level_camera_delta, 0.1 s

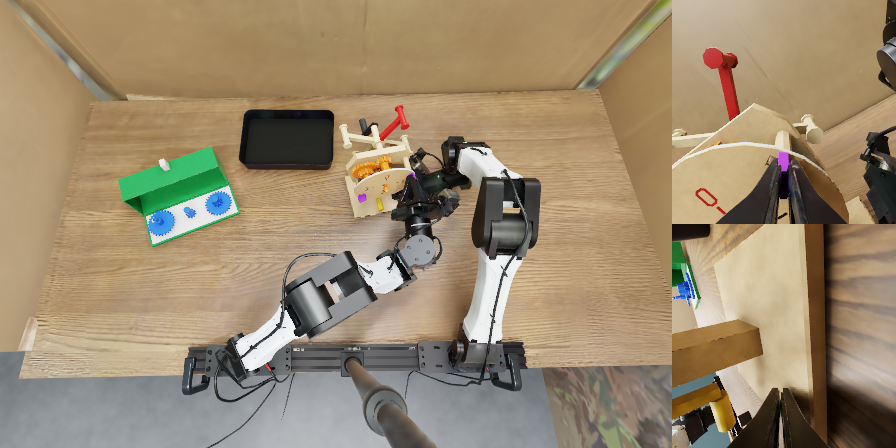R 155 870 383, -82 57 -9, 57 82 1, 0. L 163 702 345, -8 -12 99, 79 60 14, 7. Camera 893, -1 94 33, 100 1 0

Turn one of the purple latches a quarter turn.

R512527494497497489500 L499499501502495468495
